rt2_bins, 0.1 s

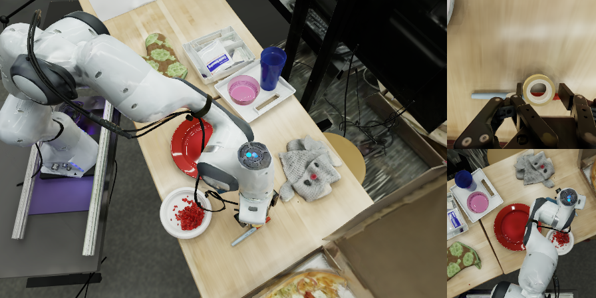R 615 -314 18, 9 -15 -99, 86 51 0, 58. Camera 504 -529 915, 3 45 -89, 100 -7 -1

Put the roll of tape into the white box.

0 128 128 128 128 128 128 86
